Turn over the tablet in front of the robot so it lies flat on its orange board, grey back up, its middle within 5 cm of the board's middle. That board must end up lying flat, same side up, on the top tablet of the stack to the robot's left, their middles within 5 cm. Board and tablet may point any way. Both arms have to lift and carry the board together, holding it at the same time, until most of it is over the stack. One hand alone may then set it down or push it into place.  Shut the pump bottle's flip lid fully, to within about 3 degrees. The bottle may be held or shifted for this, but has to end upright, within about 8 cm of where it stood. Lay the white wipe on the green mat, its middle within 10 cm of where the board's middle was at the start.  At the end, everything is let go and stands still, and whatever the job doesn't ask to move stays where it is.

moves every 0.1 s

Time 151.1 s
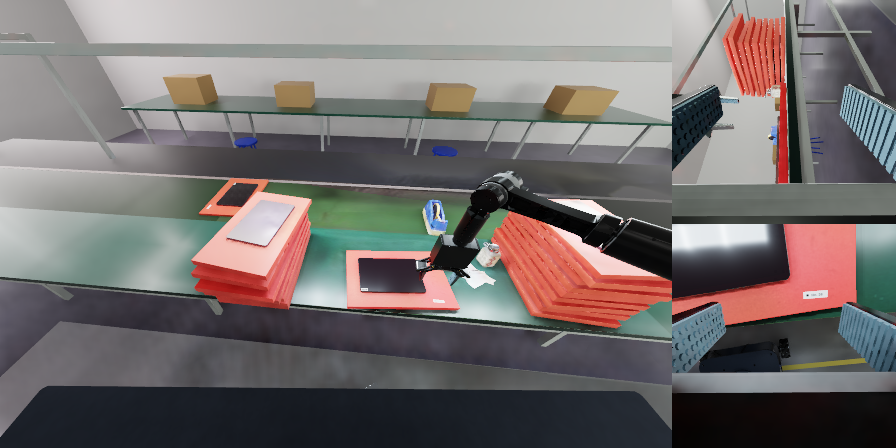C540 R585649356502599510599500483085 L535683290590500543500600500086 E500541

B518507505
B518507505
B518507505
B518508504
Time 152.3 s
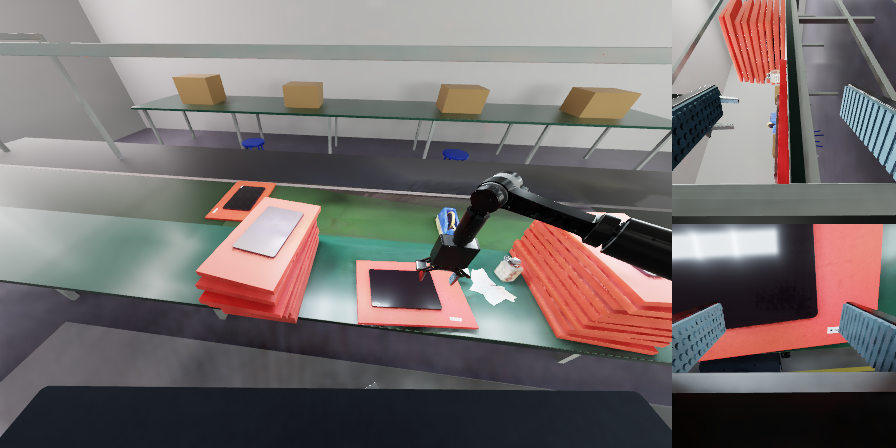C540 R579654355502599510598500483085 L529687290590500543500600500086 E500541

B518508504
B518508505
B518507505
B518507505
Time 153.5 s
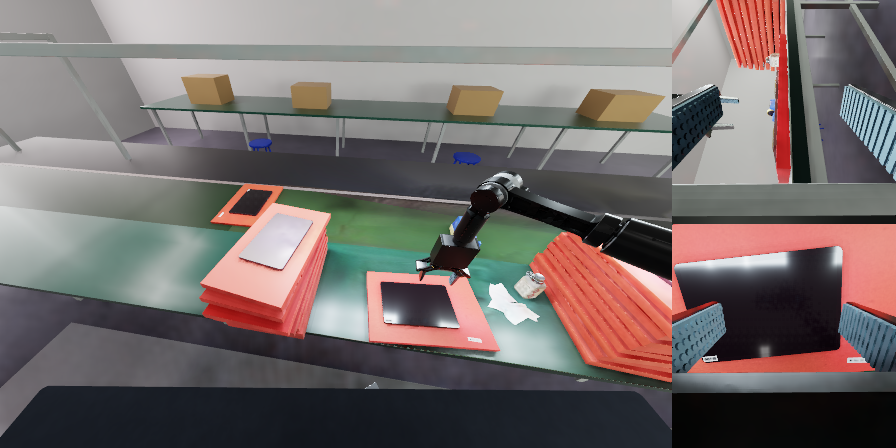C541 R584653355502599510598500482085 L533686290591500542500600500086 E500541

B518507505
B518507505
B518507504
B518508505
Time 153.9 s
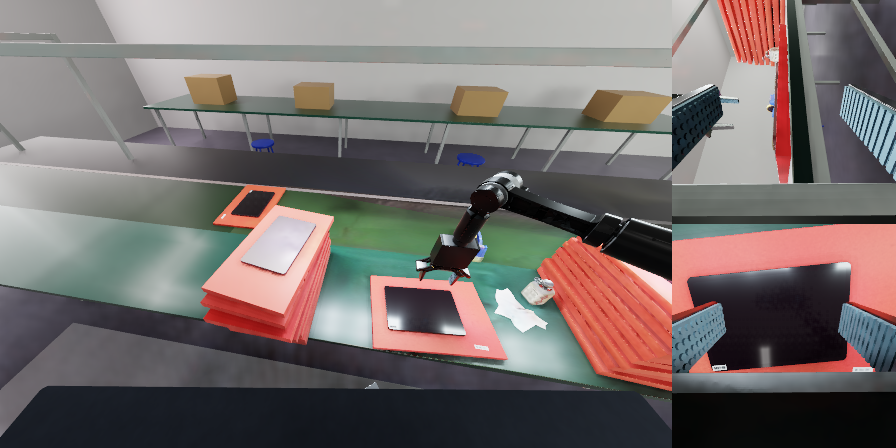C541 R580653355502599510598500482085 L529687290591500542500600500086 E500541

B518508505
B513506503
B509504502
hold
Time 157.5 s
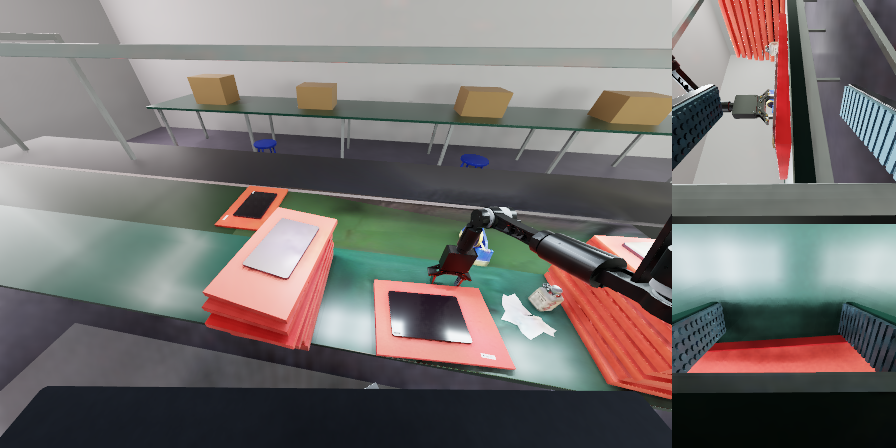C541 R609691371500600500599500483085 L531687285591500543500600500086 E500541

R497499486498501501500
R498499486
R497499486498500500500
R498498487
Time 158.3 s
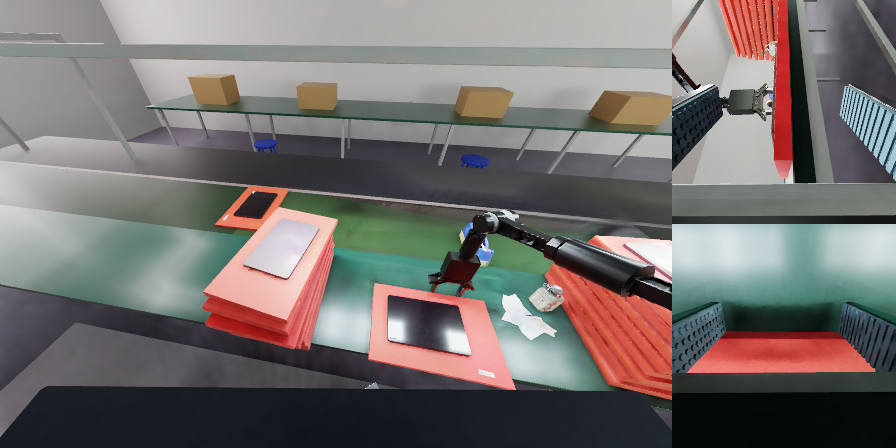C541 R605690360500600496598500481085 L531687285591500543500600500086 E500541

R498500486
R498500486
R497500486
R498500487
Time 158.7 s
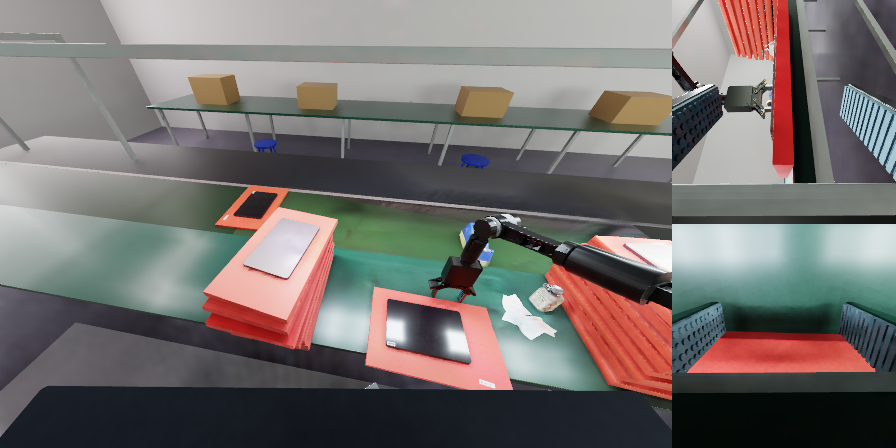C541 R604690354500600496598500481085 L531687285591500543500600500086 E500541

R500500493
R499500494
R498500493
R499501493
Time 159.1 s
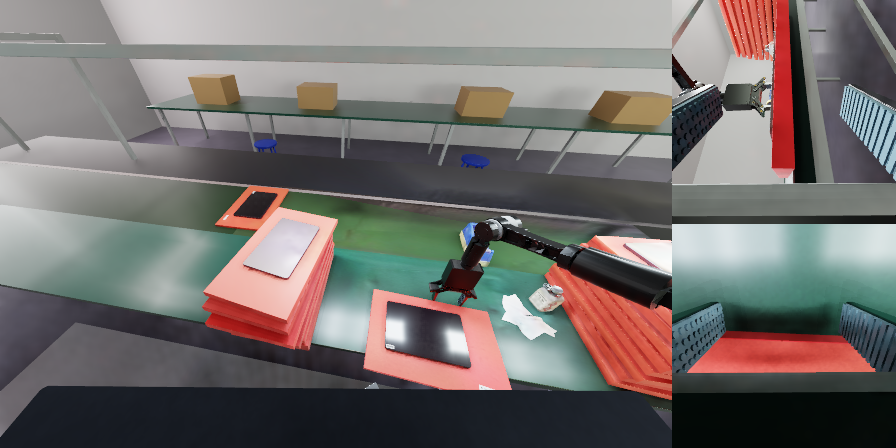C541 R603690351500600496598500482085 L531687285591500543500600500086 E500541

R499501493
R500497498
R501493503
R501489503503500500500
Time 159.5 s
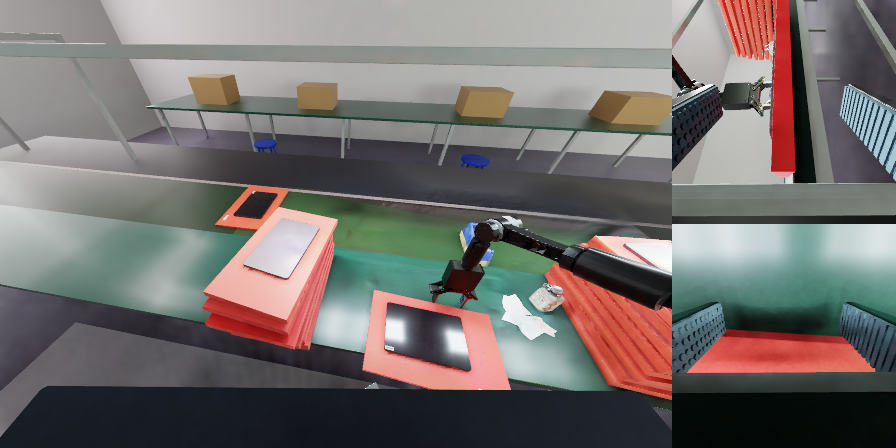C541 R603689350500600495598500482085 L531687285591500543500600500086 E500541

R500487501505500500500
R501486501505500499500
R501486501505500499500
R501491501503499499500
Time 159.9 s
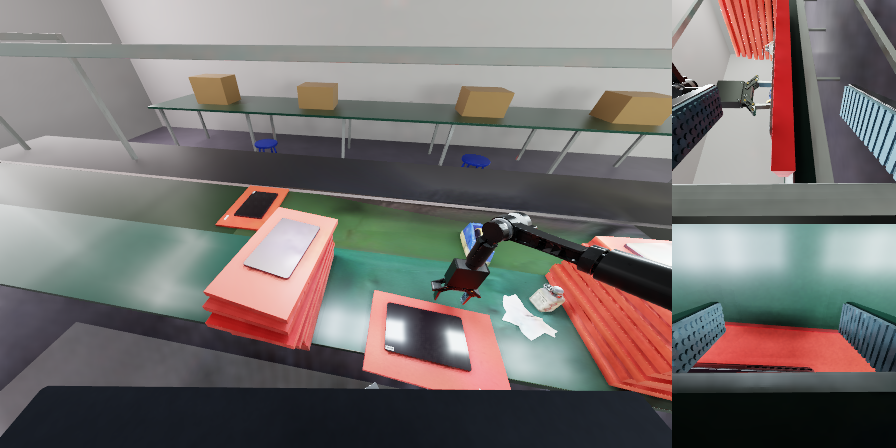C541 R603683350500600502598500483085 L531687285591500542500600500086 E500541

R502498501
hold
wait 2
R496499500500493500460 L500500505500501500460
R492499499500485500460 L499500510500501500460
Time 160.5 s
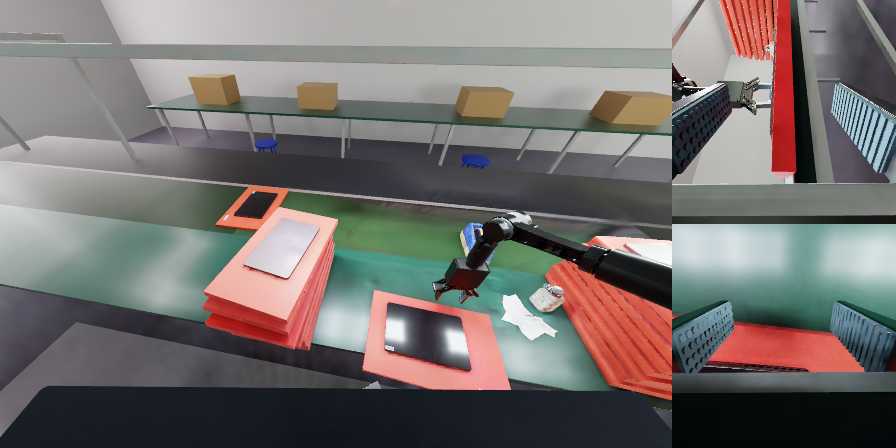C541 R602682350500600503600500490066 L531686286591500542500600500066 E500541

R491499499500483500461 L498500513501501500466
R491499500499482500481 L498501512500502500486
R490499500499482500500 L498501512
R489499500500483500500 L498501512501502500500
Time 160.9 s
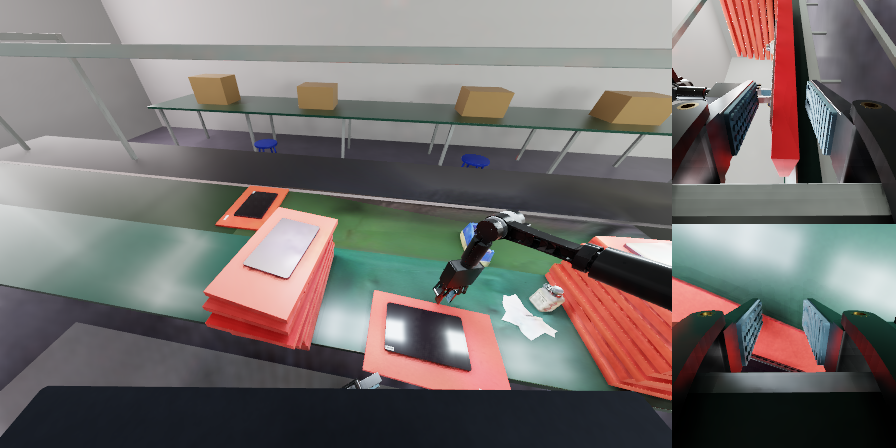C541 R597682350500600502598500519034 L530687291592500540500600500039 E500541

R490499500500483500500 L498500512
R491499499500483500500 L498500513500501500500
R490499499500483500500 L498500512500502500500
R490499500499482499500 L498500512
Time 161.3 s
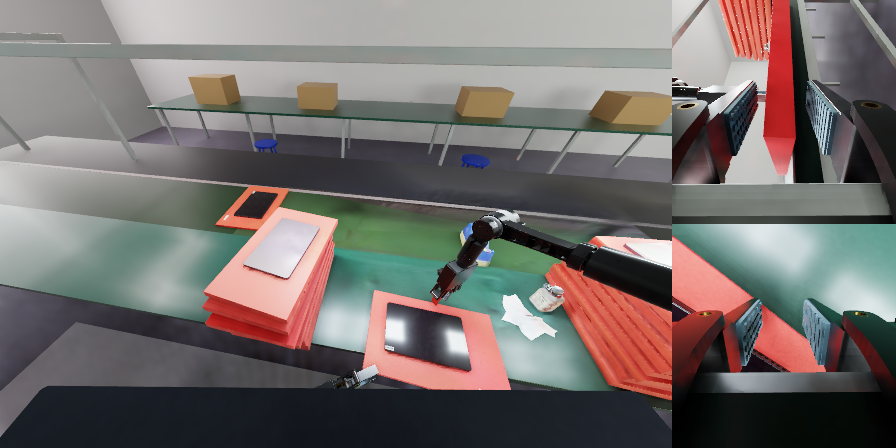C541 R594681350499600502591500541034 L529687295593500538500600500039 E500541

R490499500499482499500 L498500512500501500500
R490499500500483500500 L499500512500502500500
R491499499500483500500 L498500511
R490499499500483500500 L498500509
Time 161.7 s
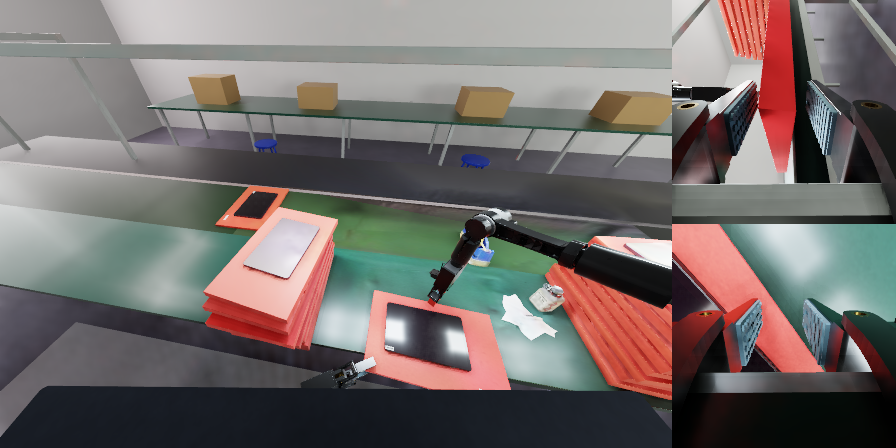C541 R589681350500600501574499567034 L528688301593501536499600500039 E500541

R490499500499483500500 L500500504500501500460
R490499500499483500500 L500500501500501500460
R490499500500483500500 L500500501500500500473
R492499500500484499500 L500500500500500500480
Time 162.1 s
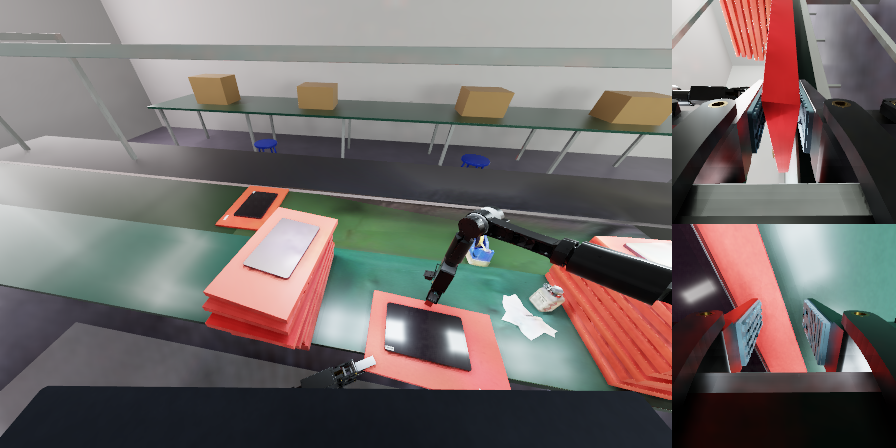C541 R585680349500600500553500585034 L528687302594500535500600500021 E500541

R494499500500490500500 L500500500500500500480
R494500500500491500500 L500500500500500500480
R494500499500489500500
R494499499499489500500
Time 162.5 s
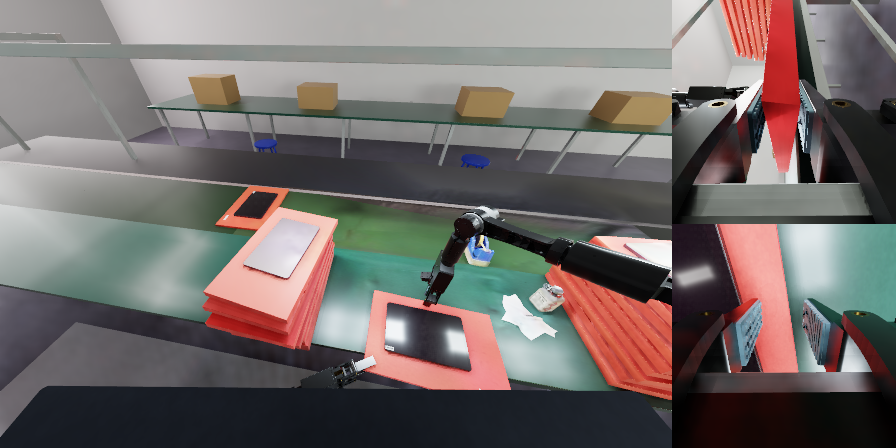C541 R582680349500600500538500592034 L528687302594500535500600500021 E500541

R497499500499494500500
R496501500500495500500
R496502500500493500500
R496502500500493500500
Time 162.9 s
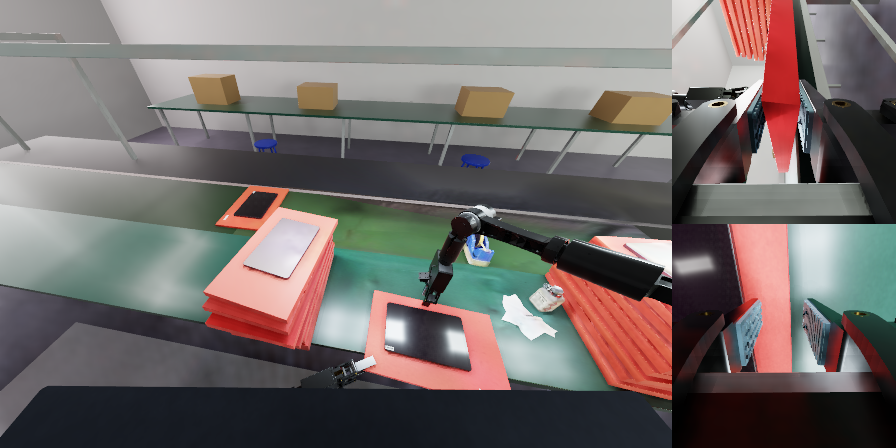C541 R581680350500600500529500596034 L528687302594500535500600500021 E500541

R498501500500496500500
R499502500
R499503500
R499503500500499500500
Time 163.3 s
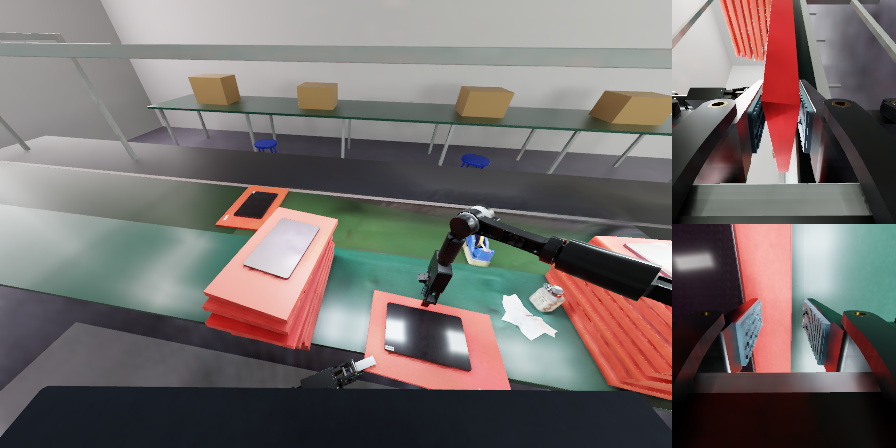C541 R580680350500600500527500596034 L528687302594500535500600500021 E500541

R500503500
R500503500
R500503500
R500502500
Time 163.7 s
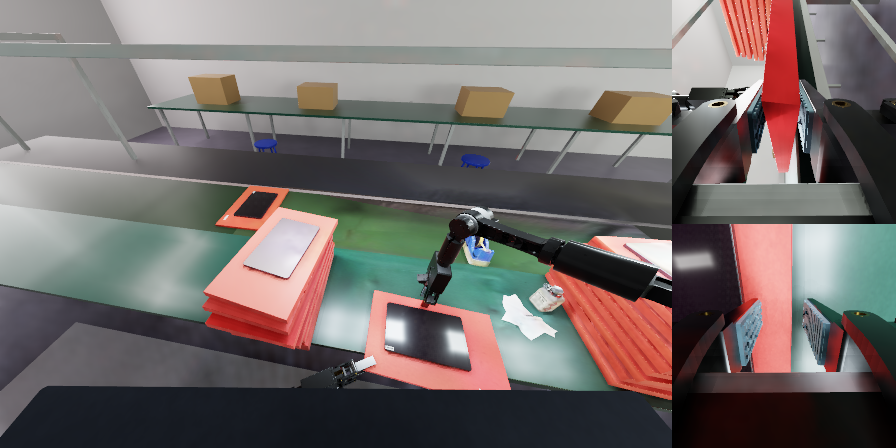C541 R580681350500600500526500596034 L528687302594500535500600500021 E500541

R500502500
R500503500
R500503500
R500503500
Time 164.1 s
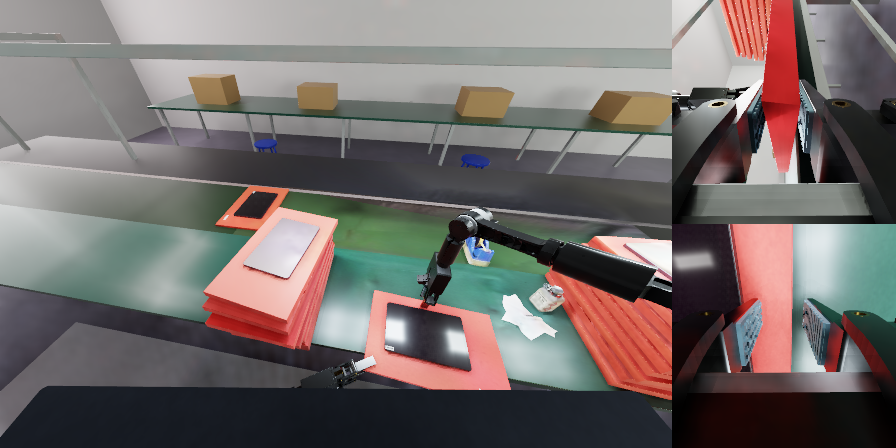C541 R580682349500600500526500596034 L528687302594500535500600500021 E500541

R500503500
R500503500
hold
R500501500
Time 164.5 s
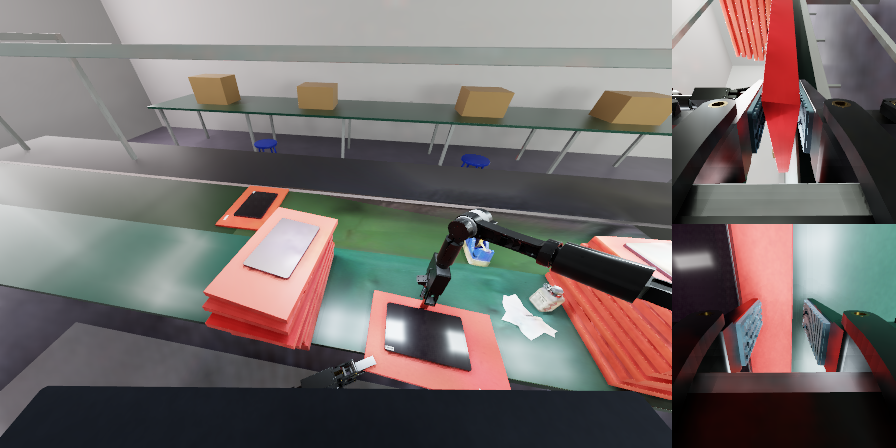C541 R580683350500600500526500596034 L528687302594500535500600500021 E500541

R500502500
hold
hold
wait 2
R498500496
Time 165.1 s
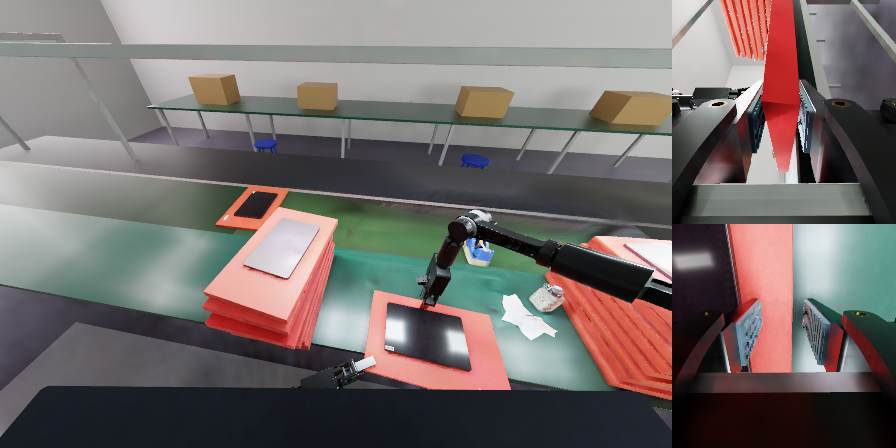C541 R580684350500600500526500597034 L528687302594500535500600500021 E500541

R498500492
R498500491
R499500492
R498501490
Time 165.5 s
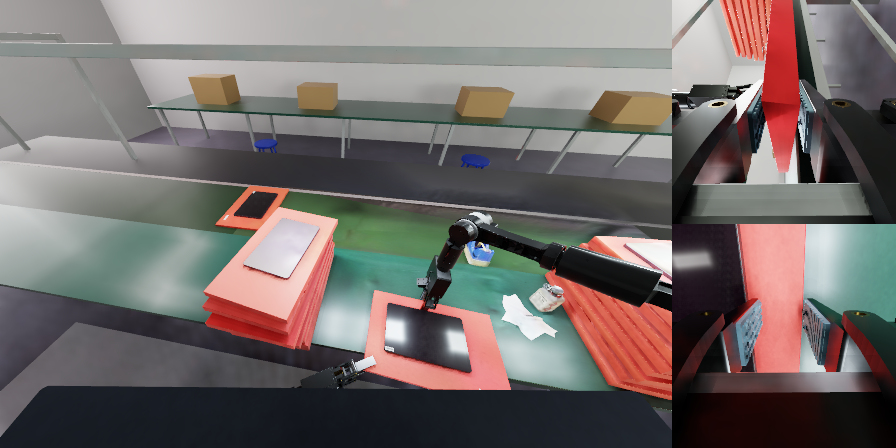C541 R580683347500600501526499597034 L528687302594500535500600500021 E500541

R497501487
R497500486
R498500486
R497501486
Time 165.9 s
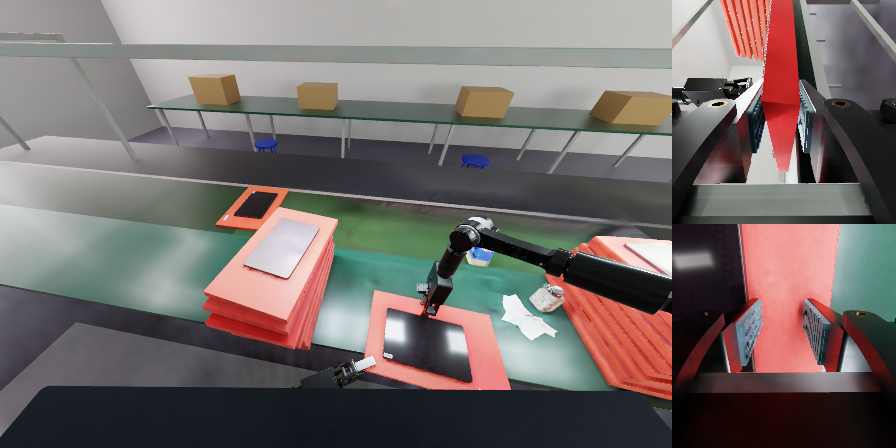C541 R578683342500600501526499597034 L528687302594500535500600500021 E500541

R498501489
R498500489
R497500486
R496501485
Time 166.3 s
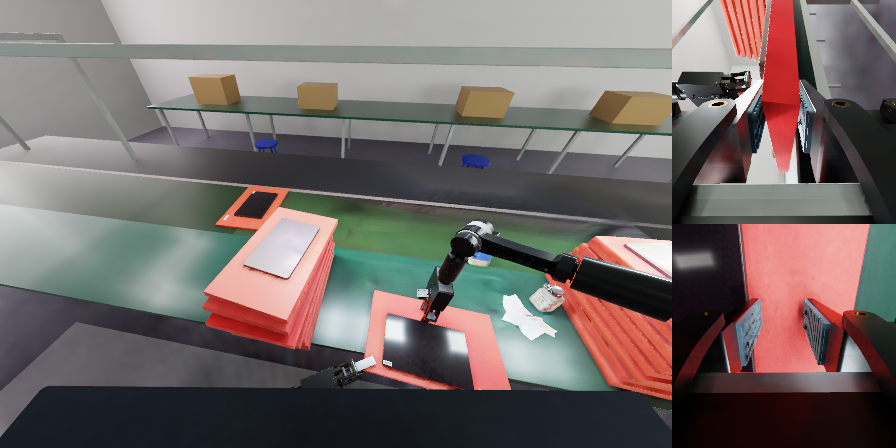C541 R577683337500600501526499597034 L528687302594500535500600500021 E500541

R497501486
R497500486
R498500488
R498501488
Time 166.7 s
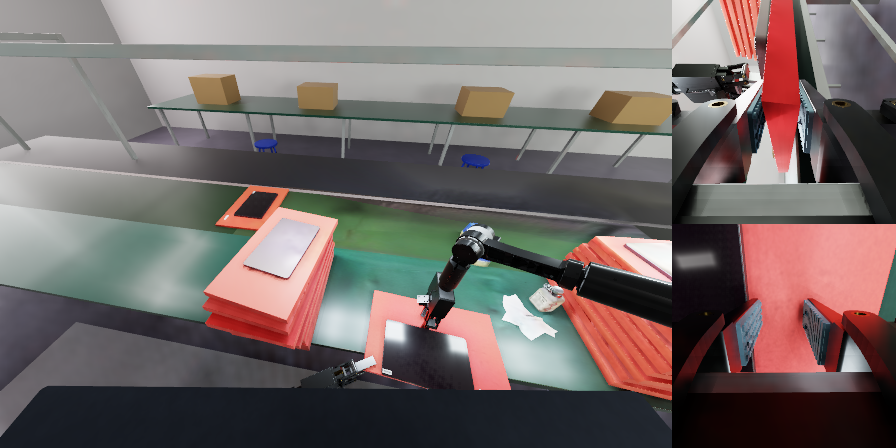C541 R576684331500600501526499597034 L528687302594500535500600500021 E500541

R497501487
R497501486
R497500486
R497500485
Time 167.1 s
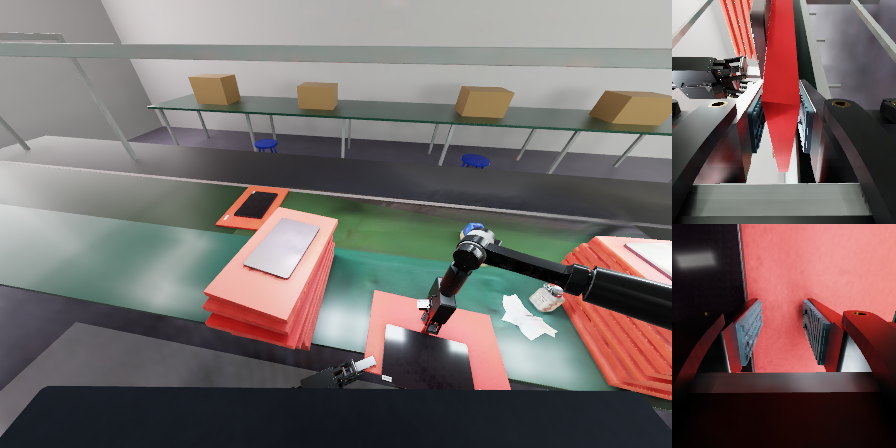C541 R575683327501600502526498597034 L528687302594500535500600500021 E500541

R500500500500500500500 B500500500
R500500500500500500500
R496501492
R498501495
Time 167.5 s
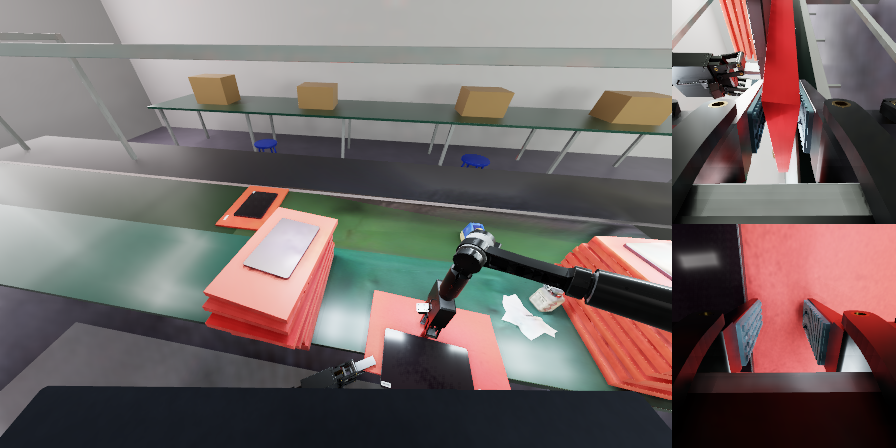C541 R573683324500600501525499597034 L528687302594500535500600500021 E500541

hold
R501497504
R502494508
R502490506
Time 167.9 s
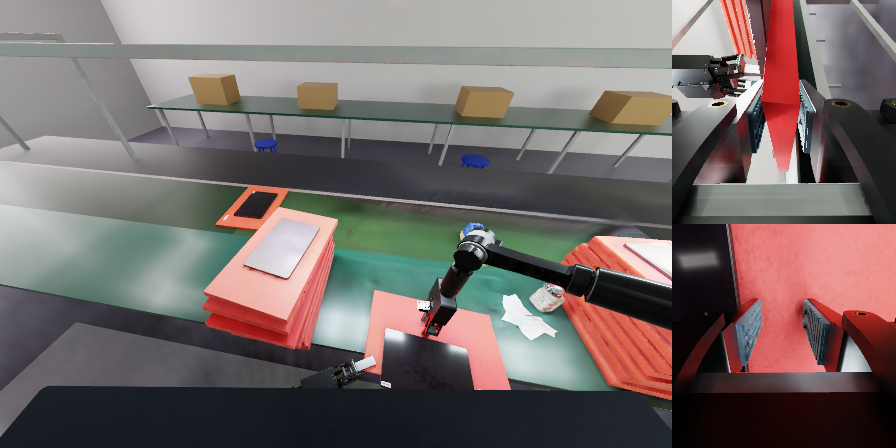C541 R574682326500600501526499597034 L528687302594500535500600500021 E500541

R501488503
R500493502
hold
hold
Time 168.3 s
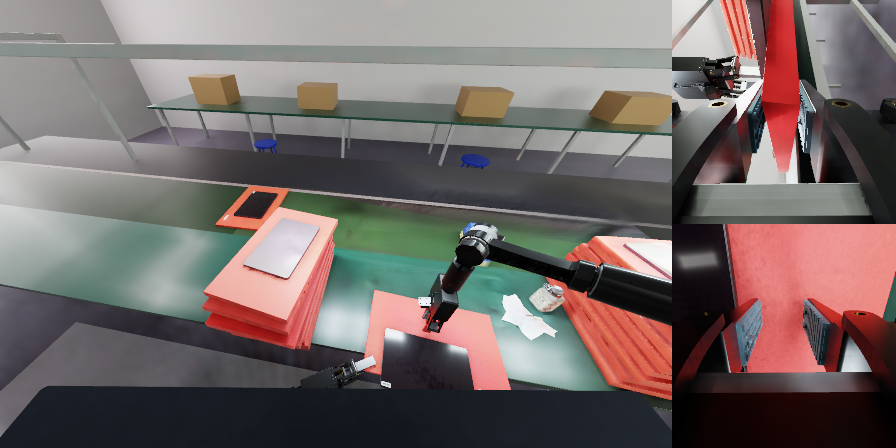C541 R575680327501600501526499596034 L528687302594500535500600500021 E500541

hold
R499497498506502496500
R499493495513503493500
R499492494515502492500
R499492495515503491500
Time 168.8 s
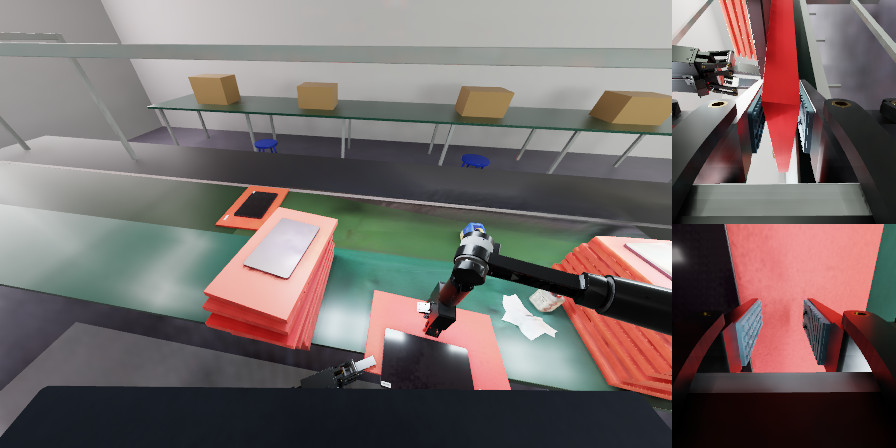C541 R574676326511598519531479593034 L528687302594500535500600500021 E500541

R498492494516502491500
R498492494516502492500
R497492493516502492500
R497493493516501492500
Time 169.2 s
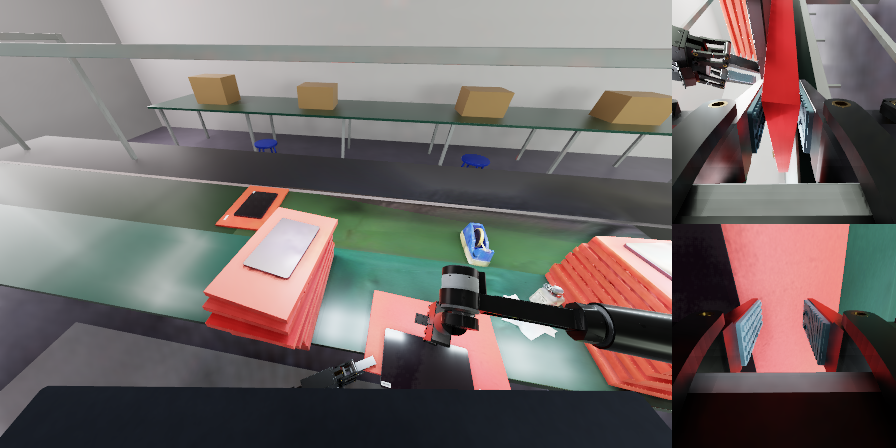C541 R574672323525588541530453583034 L528687302594500535500600500021 E500541

R496494492516500494500
R496494491517500494500
R496495491517500495500
R495497489517498497500
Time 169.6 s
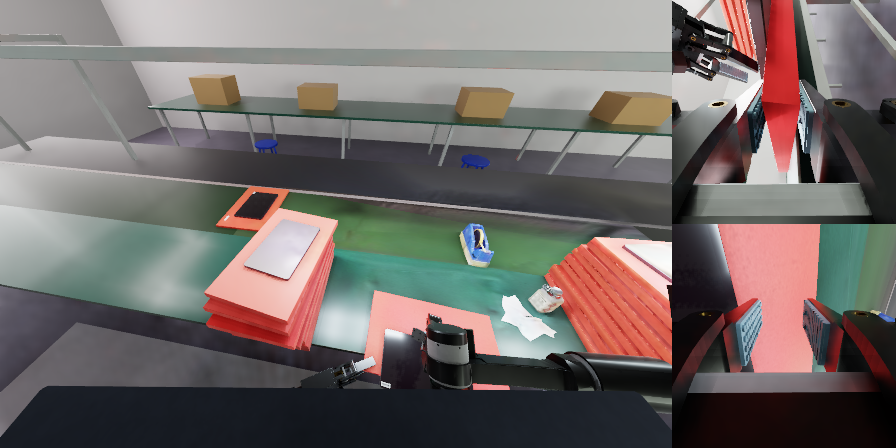C541 R569673324532571562526430567034 L524690305594500534500600501021 E500541

R496496486516497497500 L501498500
R496498485516497497500 L500502500
R497499488510498498500 L500503500
R496500487507498499500 L500503500
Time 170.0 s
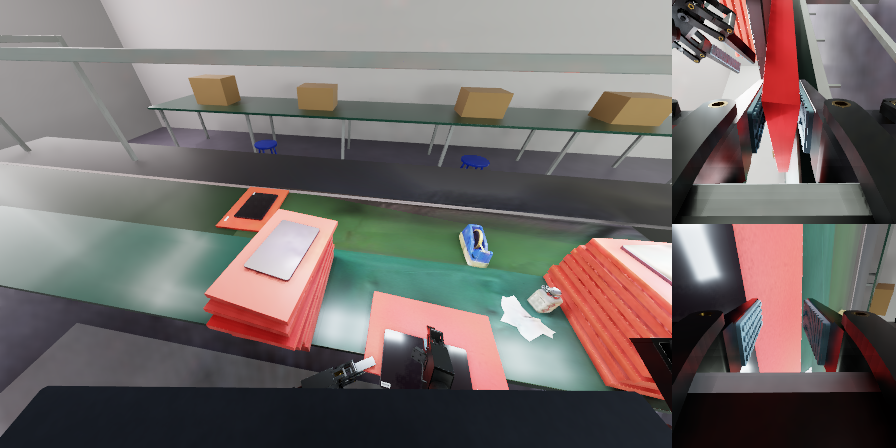C541 R568673318532558575521419554034 L524691305594500534500600500021 E500541

R497499487508498498500
R496499485508498498500
R496499487508498499500
R496499486507498499500
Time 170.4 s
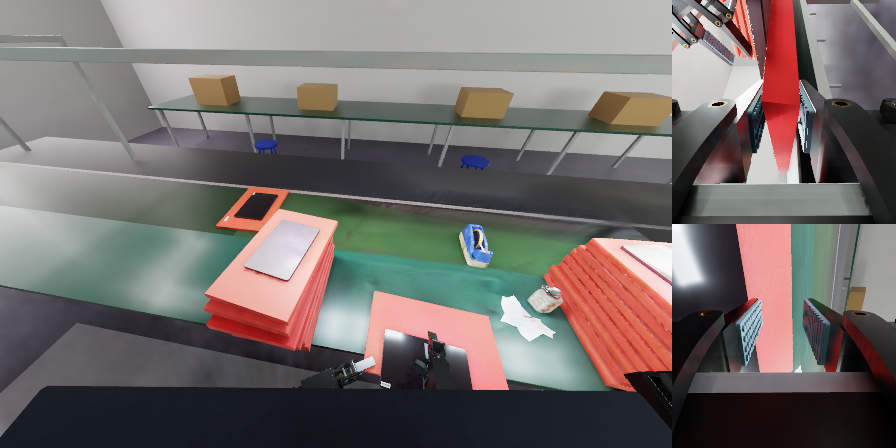C541 R566671314532547583517411543034 L524691305594500534500600501021 E500541

R496499486506499498500
R496499486505499498500
R496499486505498499500
R497499486505498499500
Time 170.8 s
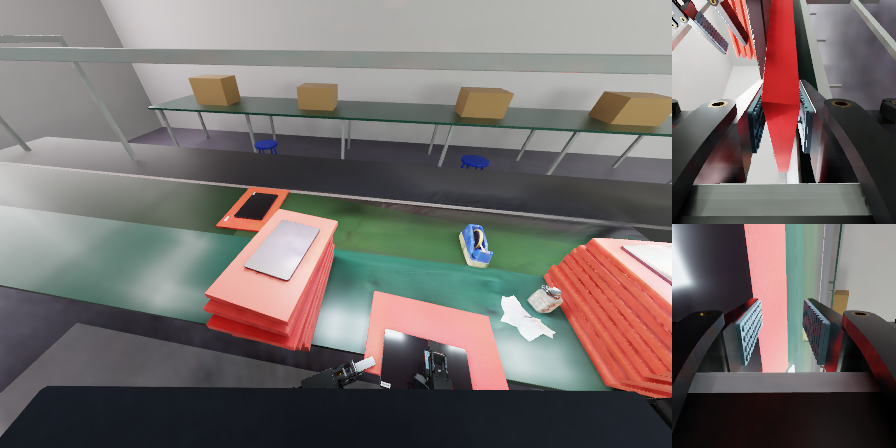C541 R565671308530537588513407535034 L524691305594500534500600501021 E500541

R496499486505498498500
R496499488504499499500
R497500488503499499500
R497500487504499499500
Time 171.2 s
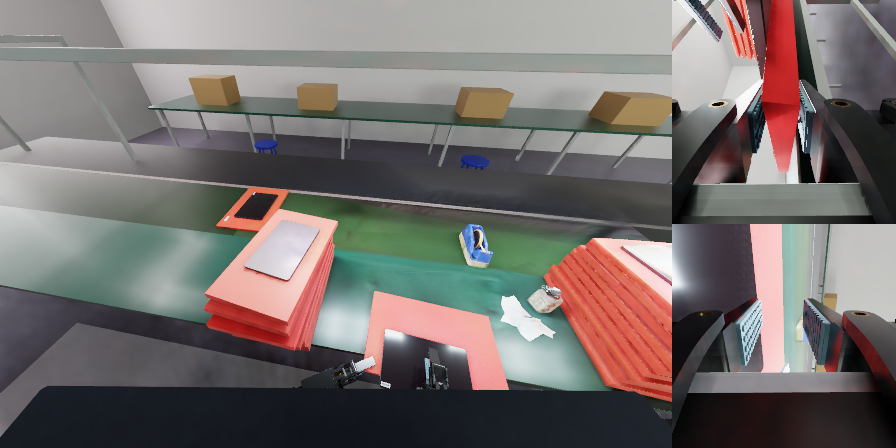C541 R563671302529531590511405529034 L524691305594500534500600501021 E500541

R496500486504499499500
R496500486504499499500
R496500486505499499500
R496500487504499498500
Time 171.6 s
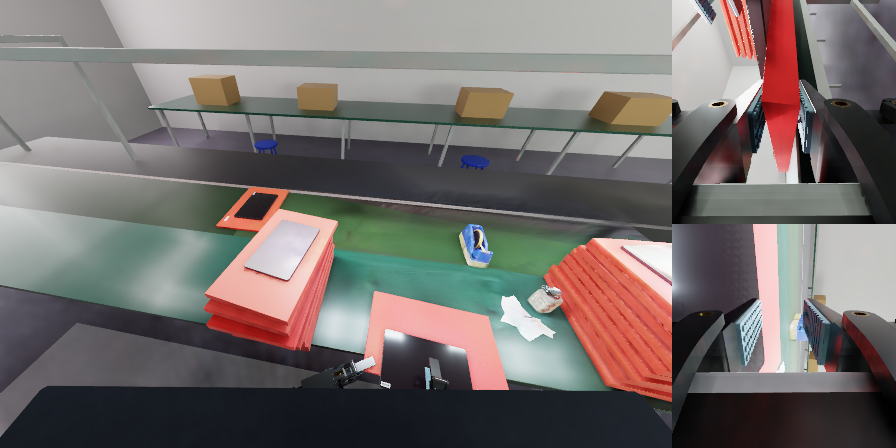C541 R561671297529524593508403523034 L524691305594500534500600501021 E500541

R496500487504499498500
R496500487504499499500
R496501487504499499500
R496501487504499499500
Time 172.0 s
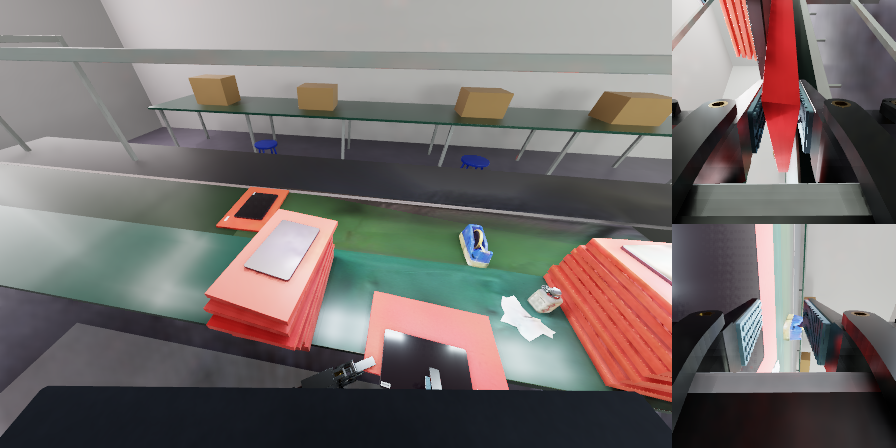C541 R560671291528518594506402517034 L524691305594500534500600501021 E500541

R496502487504499499500
R496502487504500499500
R496502487504500499500
R495502487504500499500
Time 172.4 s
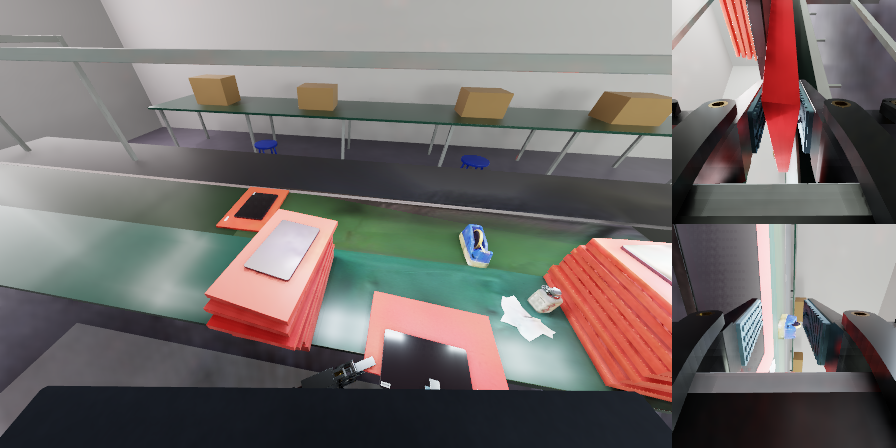C541 R558672286528511595504401511034 L524691305594500534500600501021 E500541

R496502487504500499500
R496501488504500499500
R496503488504500499500
R496505488504500499500
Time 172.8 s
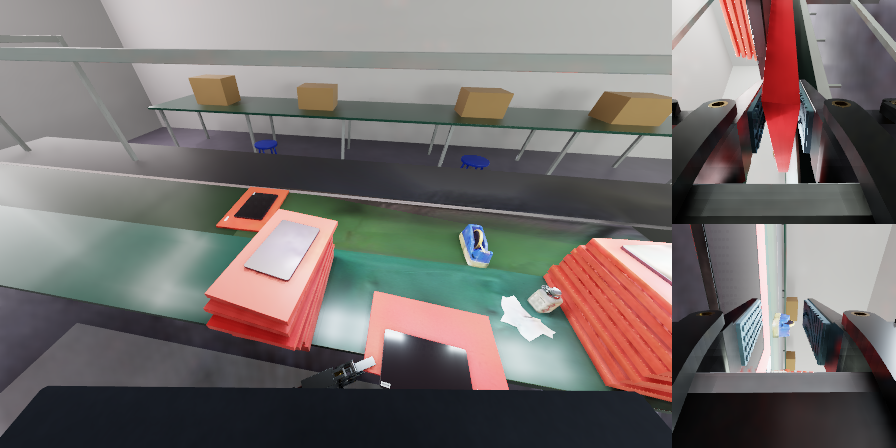C541 R557674280528505596502400505034 L524691305594500534500600501021 E500541

R496504489504500499500
R497507492
R498509494502499499500
R498508495
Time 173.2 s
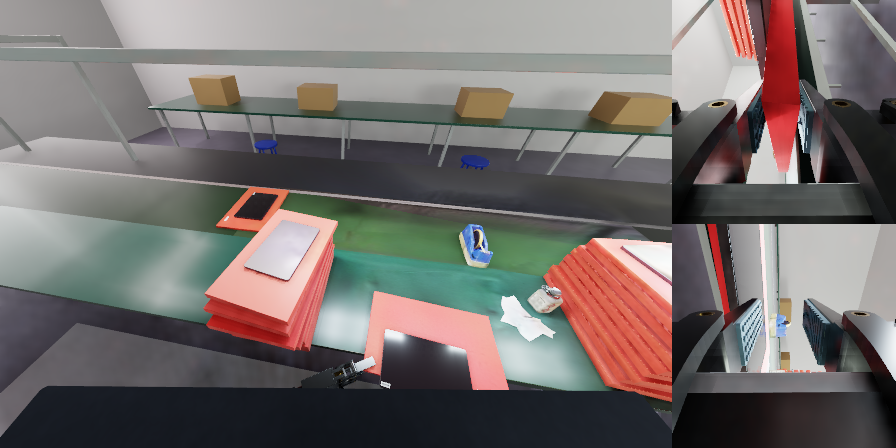C541 R555677277527500596501400500034 L524691305594500534500600501021 E500541

R499504497
R499504499
R500507500
R500507500
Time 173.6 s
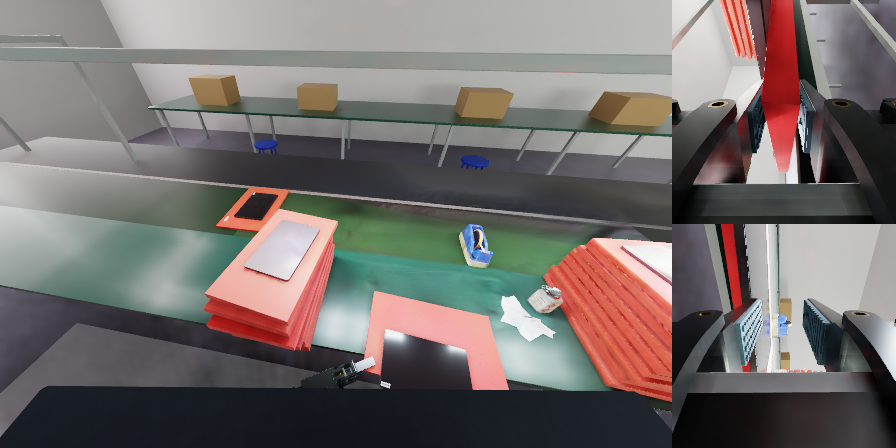C541 R555679276527500596501400500034 L524691305594500534500600501021 E500541

R500506500
R500506500
R499505500
R499504500
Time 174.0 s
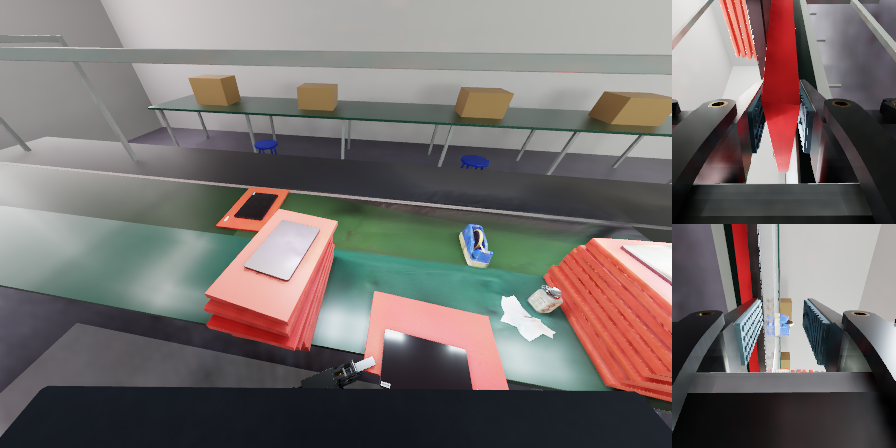C541 R555682276527500596500400500034 L524691305594500534500600501021 E500541

R500504500
R500504500
R500504500
R500503500
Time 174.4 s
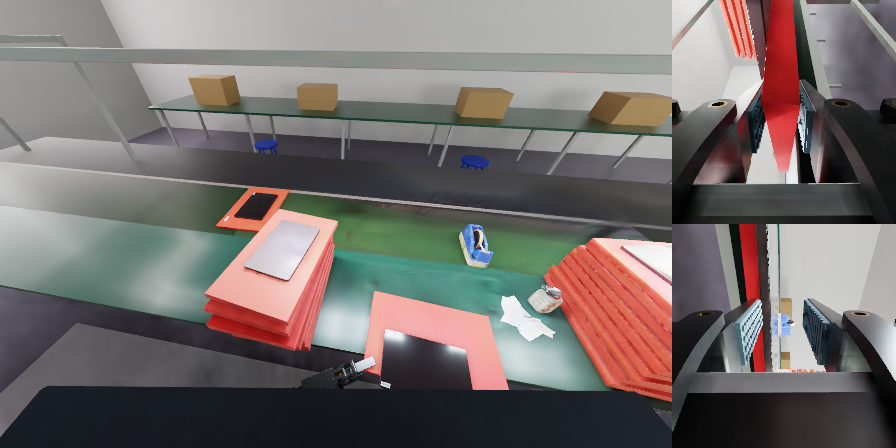C541 R556683276527500596500400500034 L524691305594500534500600501021 E500541

R500502501
R499502500
R500502500
R500502500
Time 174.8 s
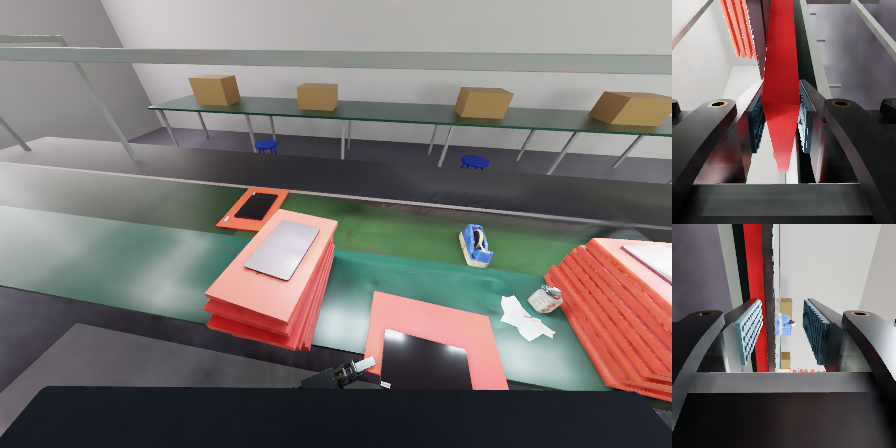C541 R555684276527500596500400500034 L524691305594500534500600501021 E500541

R500502500
R499502500
R499502500
R500502500
